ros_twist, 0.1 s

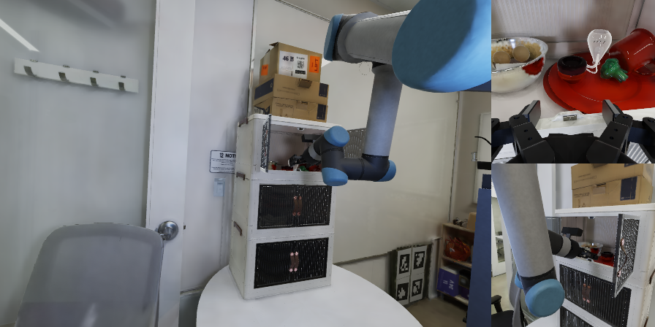R 707 -100 610, 91 -16 -38, -17 -99 1, 74. Camera -68 461 628, 94 -35 -3, -35 -94 6

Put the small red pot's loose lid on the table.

twist: {linear: {x: 0.139, y: -0.036, z: 0.020}, angular: {x: 0.03, y: 0.16, z: 0.09}}
gripper: {position: 0.074}
